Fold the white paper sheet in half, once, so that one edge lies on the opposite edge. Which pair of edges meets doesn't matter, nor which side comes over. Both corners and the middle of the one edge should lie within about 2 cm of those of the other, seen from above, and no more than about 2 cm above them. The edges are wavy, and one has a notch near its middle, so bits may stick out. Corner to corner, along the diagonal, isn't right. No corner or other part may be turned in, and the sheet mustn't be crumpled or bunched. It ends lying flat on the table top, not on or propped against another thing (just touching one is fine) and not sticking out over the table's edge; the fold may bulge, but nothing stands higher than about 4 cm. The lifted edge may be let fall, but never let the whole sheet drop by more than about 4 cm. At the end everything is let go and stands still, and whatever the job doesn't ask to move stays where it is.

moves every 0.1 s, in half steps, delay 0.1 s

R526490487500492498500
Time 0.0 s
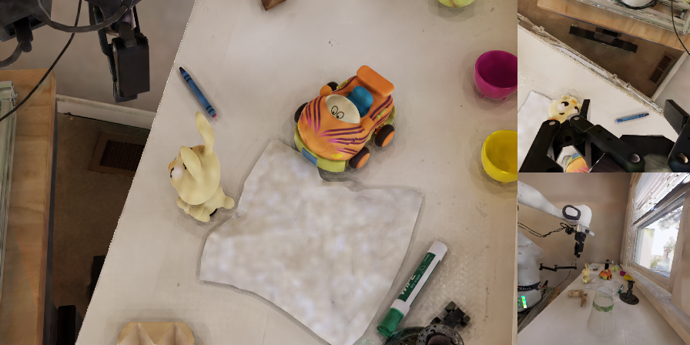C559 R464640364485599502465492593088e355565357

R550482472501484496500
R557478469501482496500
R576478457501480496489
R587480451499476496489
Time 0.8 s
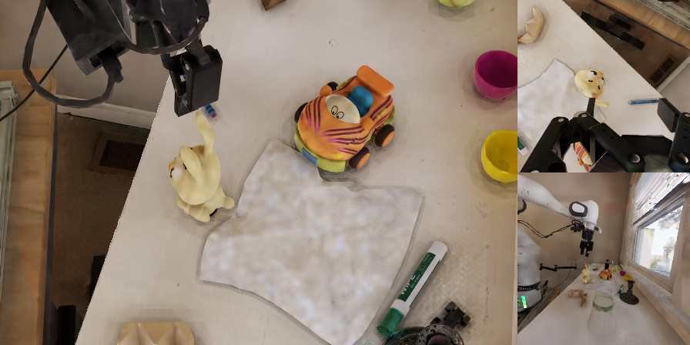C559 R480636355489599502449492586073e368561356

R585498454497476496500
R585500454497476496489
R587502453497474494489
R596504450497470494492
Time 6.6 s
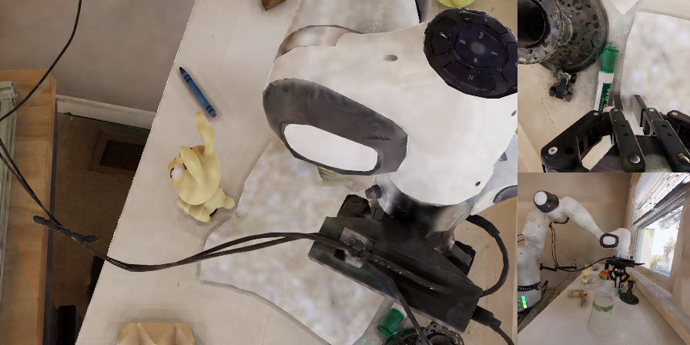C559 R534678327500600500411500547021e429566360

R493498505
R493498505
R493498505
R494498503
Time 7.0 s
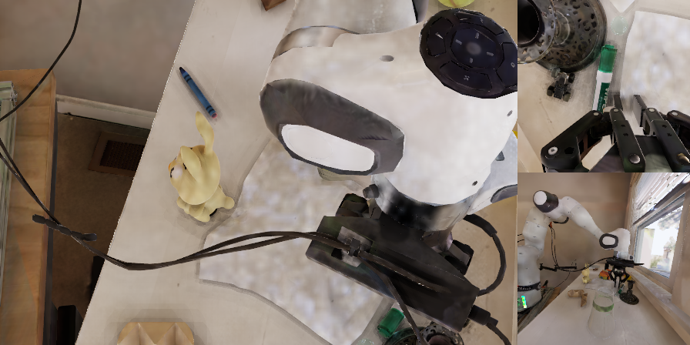C559 R534678327500600500412500547021e428566360

hold
hold
hold
R502498498
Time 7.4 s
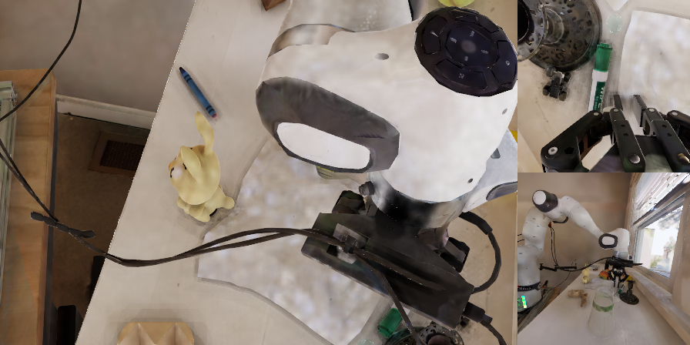C559 R533678328500600500412500547021e428566360

R502498498
R502498498
R502498498
R502498498
R502498498
hold
R502496498
R502494498
R502496498500500500480
R501496496500500500480
R501498496500500502483
R502498498500500502492
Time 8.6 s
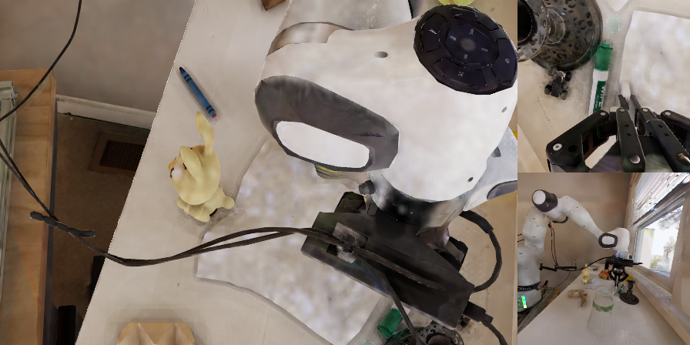C559 R533678328500600501412500547009e427565360

R502498498500498502492
R500500500500498502492
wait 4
R500484498
R499468496498500500492
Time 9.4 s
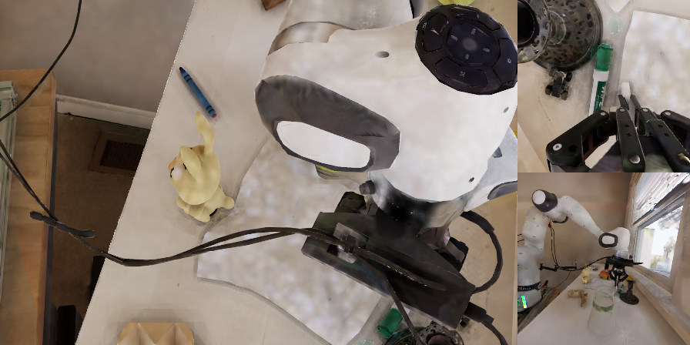C559 R533677328500600501412500547009e427565360

R498454490
R491442485
R484432481
R479424475
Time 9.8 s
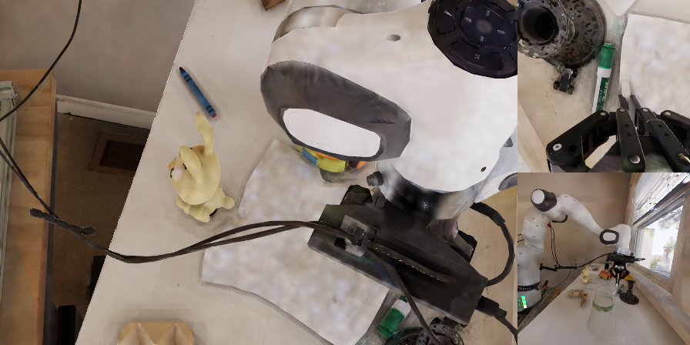C559 R534672327500600500412500547009e426565359

R476418472
R476416472
R477416474
R480420477
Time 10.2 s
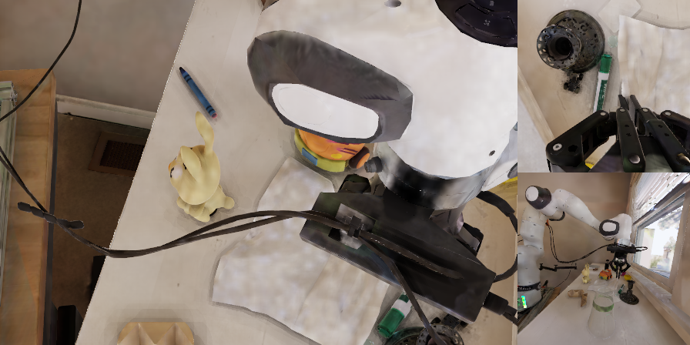C559 R531660323500600500412500547009e421563358

R485444484
R488470492
R493490495
R493502497
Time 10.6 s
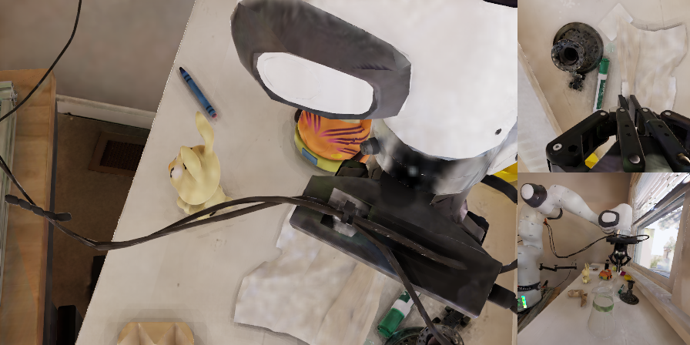C559 R530651321500600500412500548009e417561357

R495502497
R495502497
R496502499
R496502499
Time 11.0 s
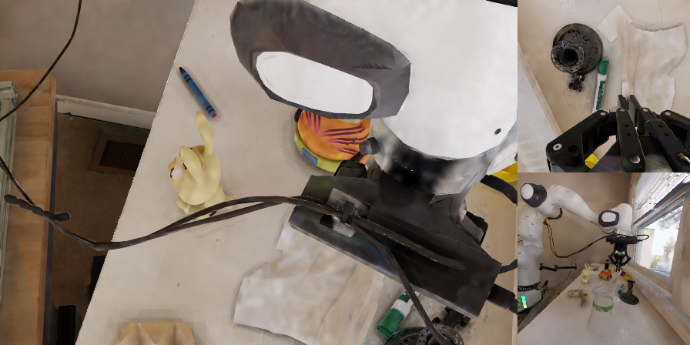C559 R529651320500600500412500548009e417561357

hold
R498502502
R499502504
R499502504
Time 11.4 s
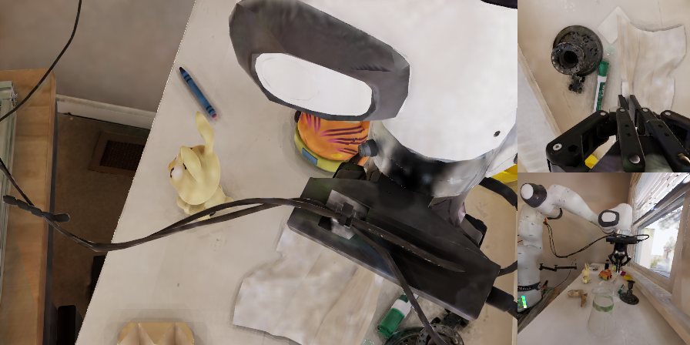C559 R529651320500600500412500548009e417561357

hold
hold
hold
hold
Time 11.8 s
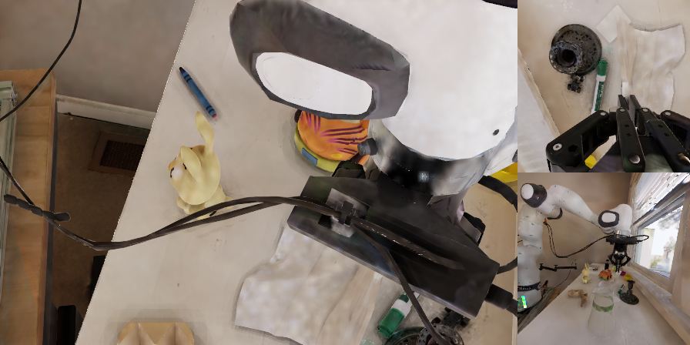C559 R529652321499600500412500547009e417561357

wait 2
R480506512502504500492
R460514524502508500492
R441522535500508500492
R435524543500508498492
R435526545502508500492
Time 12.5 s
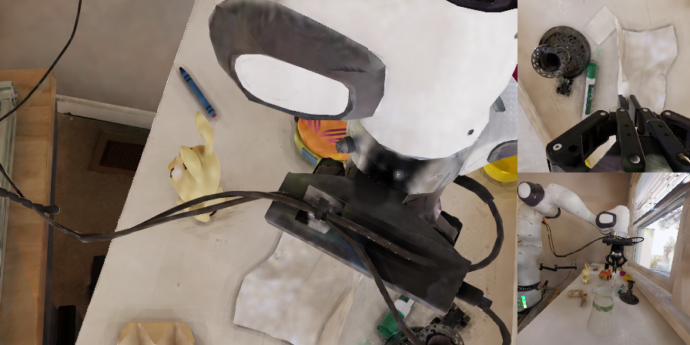C559 R524654323498600500413498549009e413560357

R443526541504506501492
R452522535504506501492
R472516524
R481516518500504502492
